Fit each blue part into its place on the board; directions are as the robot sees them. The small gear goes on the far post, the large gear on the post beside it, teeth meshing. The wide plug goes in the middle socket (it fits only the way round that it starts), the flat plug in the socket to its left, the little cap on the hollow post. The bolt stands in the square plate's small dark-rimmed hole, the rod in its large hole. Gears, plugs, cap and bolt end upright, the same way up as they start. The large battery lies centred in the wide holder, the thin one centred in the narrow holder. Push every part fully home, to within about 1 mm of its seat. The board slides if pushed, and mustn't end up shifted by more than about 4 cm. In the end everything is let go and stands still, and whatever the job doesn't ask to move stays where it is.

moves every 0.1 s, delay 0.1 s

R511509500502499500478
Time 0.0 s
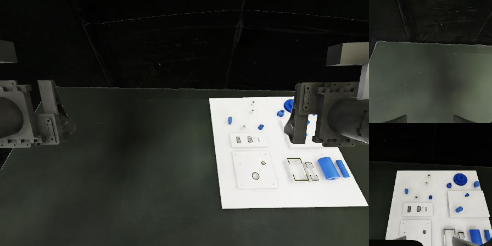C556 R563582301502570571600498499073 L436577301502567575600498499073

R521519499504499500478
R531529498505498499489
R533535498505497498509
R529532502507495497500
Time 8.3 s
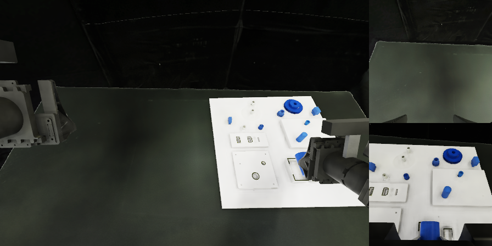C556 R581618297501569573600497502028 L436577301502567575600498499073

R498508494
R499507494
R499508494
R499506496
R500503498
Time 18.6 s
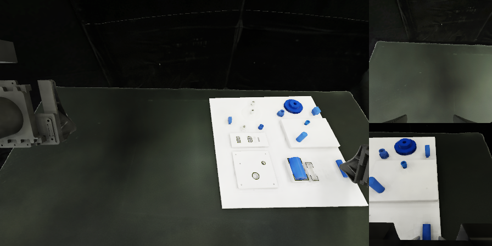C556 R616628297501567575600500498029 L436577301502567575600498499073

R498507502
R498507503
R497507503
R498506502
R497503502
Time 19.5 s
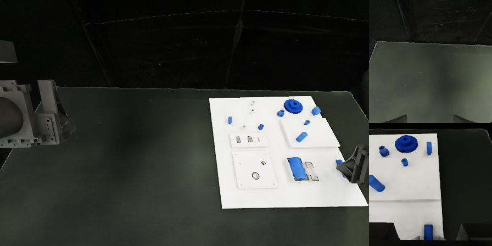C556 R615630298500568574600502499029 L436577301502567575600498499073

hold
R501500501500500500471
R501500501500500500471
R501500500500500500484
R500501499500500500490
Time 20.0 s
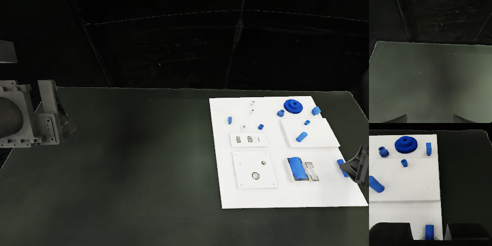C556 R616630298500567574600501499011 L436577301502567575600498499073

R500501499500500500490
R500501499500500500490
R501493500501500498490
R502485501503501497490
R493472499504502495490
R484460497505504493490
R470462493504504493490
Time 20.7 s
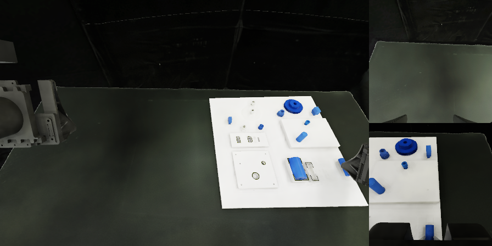C556 R615627299502566575600499499011 L436577301502567575600498499073

R461475488501504496490
R460492484497505500490
R464506482494505502490
R469511482493504503490
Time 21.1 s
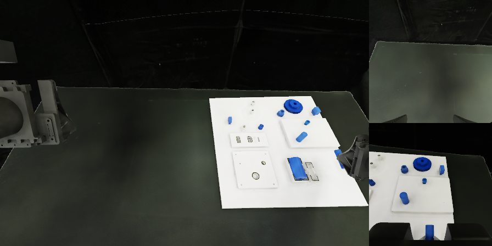C556 R603616299505561579600492500011 L436577301502567575600498499073

R475512483493504503490
R479511485493504503490
R485508487495504502490
R490510488495503502490
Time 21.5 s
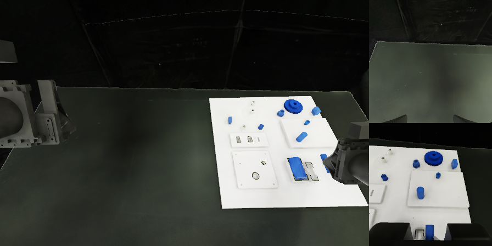C556 R595618297504565576600494500011 L436577301502567575600498499073

R494512488495502502490
R494513489494502502490
R493515489494501502490
R492517489493501503490
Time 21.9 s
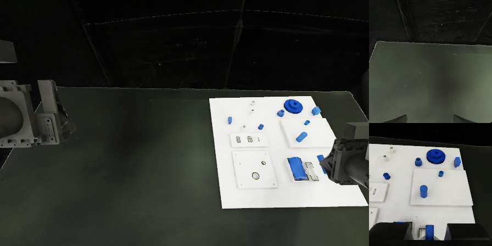C556 R594619297504566575600494500011 L436577301502567575600498499073

R493519489493501503490
R493519489493501503490
R494516489494501503490
R496513489495502502490
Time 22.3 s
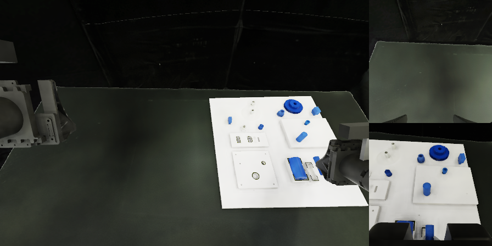C556 R592621297502568573600495501011 L436577301502567575600498499073

R496511489495502502490
R496511489496502502490
R496510490496502502490
R496510490496502502490
R498507492496501501490
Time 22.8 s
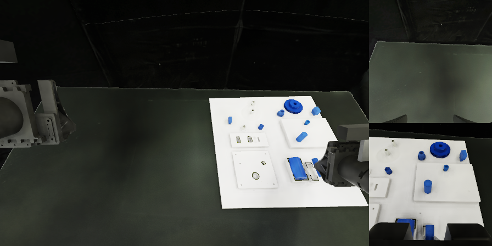C556 R592623295502570571600497501011 L436577301502567575600498499073

R499504495
R500502497
hold
hold
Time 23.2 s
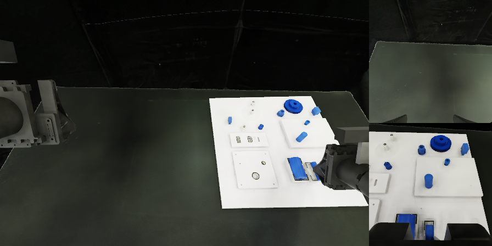C556 R591624294502572570600497500011 L436577301502567575600498499073

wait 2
R499503502499500501490
R499506504498499501490
R499506504
R500504505
R502500507500500500490
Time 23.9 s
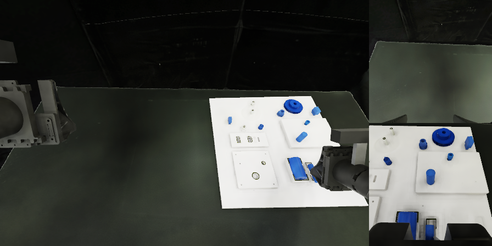C556 R590627294500574567600499501011 L436577301502567575600498499073

R502500508
R502499509
R501498509
R501498509501499501490
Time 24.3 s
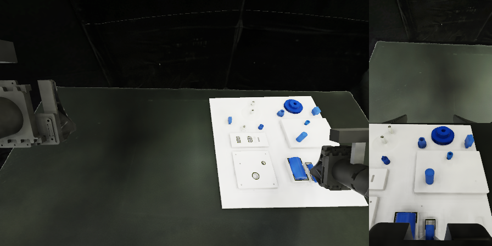C556 R591628294501574567600499500011 L436577301502567575600498499073

R501499508503499501490
R500500507504499501490
R500500506506499501490
R500501506508499501490
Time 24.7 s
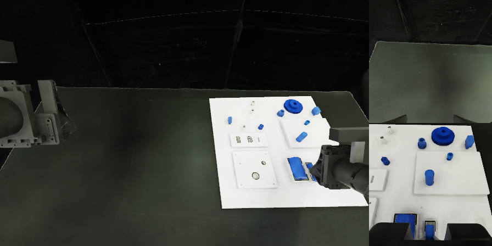C556 R591628295500574567600499501011 L436577301502567575600498499073

R500501504508500502490
R499501503508500502490
R499499503506499502490
R499499503505499502490
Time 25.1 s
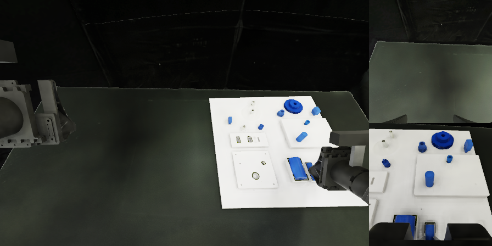C556 R591629295501570571600498501011 L436577301502567575600498499073

R499499503503499502490
R499499503503499502490
R499499503
R499499503
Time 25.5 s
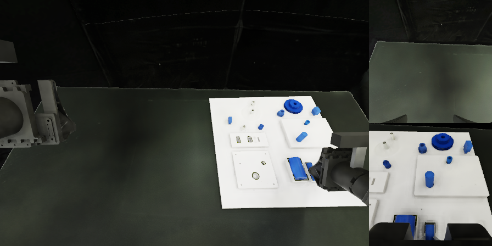C556 R591629295500569572600499501011 L436577301502567575600498499073

R499499503
R499499503
R499499502
R499499502
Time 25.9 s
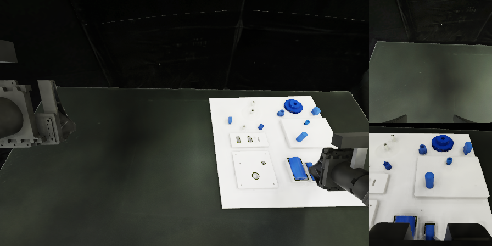C556 R591629296499568574600500501011 L436577301502567575600498499073

hold
hold
R499499501500500500514
R499499501500500500512
R500500501500500500511
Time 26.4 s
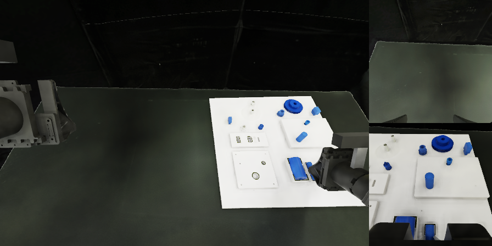C556 R591629296499568574600500501018 L436577301502567575600498499073

R502500500
R503500500
R503500500
R503500500
R504488502503501497500
R505477504507501495500
R506462507511503493500
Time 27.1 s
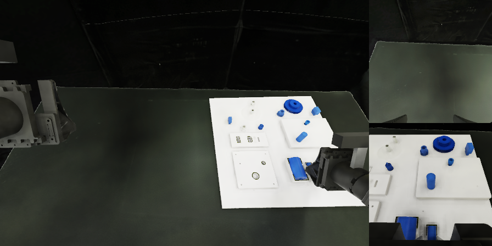C556 R590628296498567574600501502022 L436577301502567575600498499073

R507449509515504491500
R509455520513507493500
R510465530509510497500
R512473540506511499500
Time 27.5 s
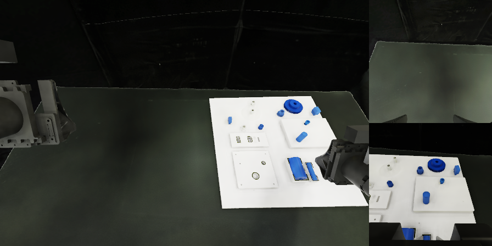C556 R592616301506558582600494497022 L436577301502567575600498499073

R512479532505510499500
R513482533506511500506
R514486536505513501506
R515487545505514502505
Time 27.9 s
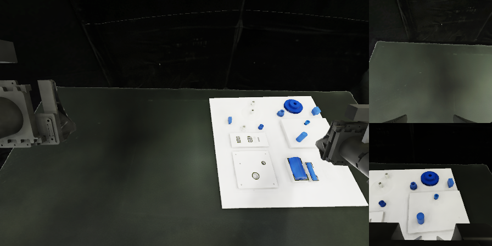C556 R595613311512556582599496488027 L436577301502567575600498499073

R513485538505512501500
R514488536506513501500
R513492534505513501500
R512496535504512502500
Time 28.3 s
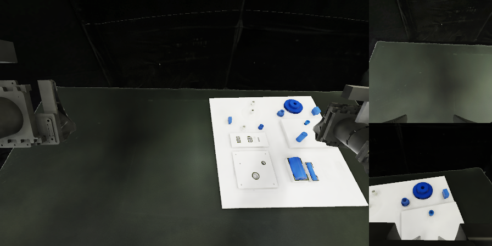C556 R598613321519555581598498479027 L436577301502567575600498499073

R510497531503511502500
R508493521504508501500
R507495515502505500500
R505499510501503500500
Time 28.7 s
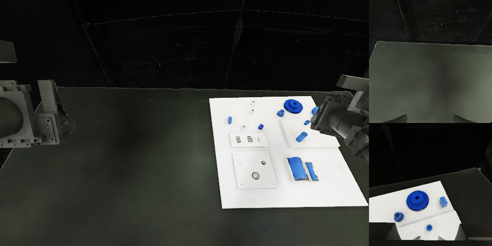C556 R600615329525555580595500470027 L436577301502567575600498499073

R504503510500502500500
R502505508499502500500
R502503508499501500500
R502501508
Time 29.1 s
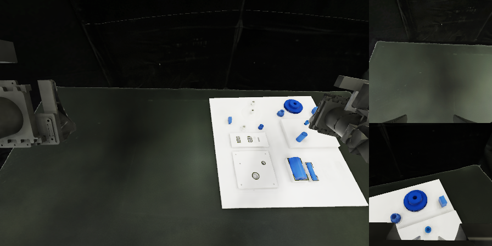C556 R601618330525557578595501468027 L436577301502567575600498499073

R502500508499500499500
R501502508
R501500507
R500499504
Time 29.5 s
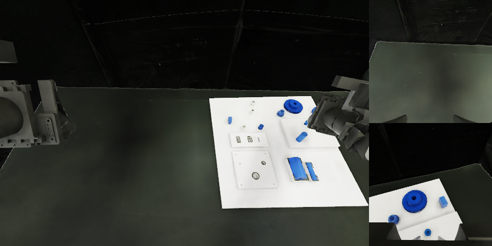C556 R602620331525558577595501468027 L436577301502567575600498499073

R500496504
R500495504
R500495504
R500495504
R500496503
hold
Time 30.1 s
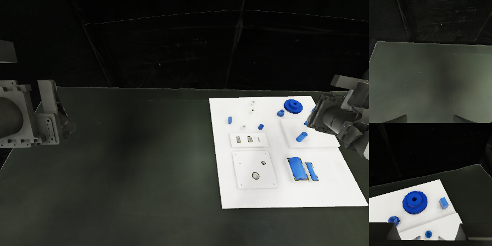C556 R602619332526557578595500468027 L436577301502567575600498499073

hold
R500502498
R500502499
hold
R501503504
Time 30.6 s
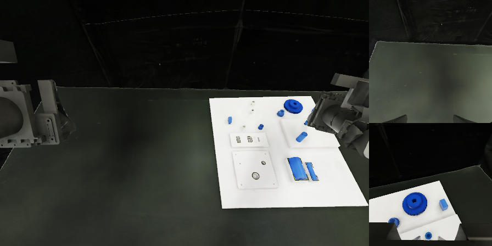C556 R602619333526557578595500468027 L436577301502567575600498499073

R503505510
R504507514499500501500
R503509514
R501507509
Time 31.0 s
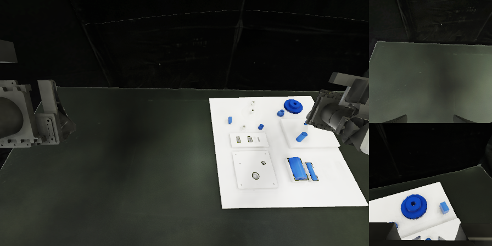C556 R603621336526558577595500468027 L436577301502567575600498499073

R499508502499500501500
R498507499498500501500
R499508498
R499509497498500501500
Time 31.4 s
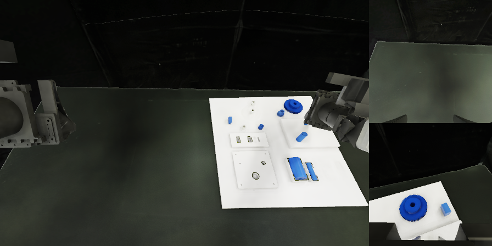C556 R603623337525559576595500468027 L436577301502567575600498499073

R498510496
R498511496497500501500
R498509496
R498508496
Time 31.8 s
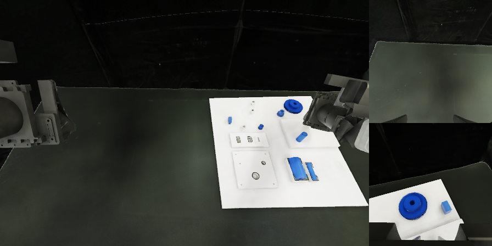C556 R603625337525561575595500468027 L436577301502567575600498499073

R499505497
R499503498
R499503498
R499503498
R499503498
R499503498
R499503498
R499503498
R499503498
R499503498
R500502499
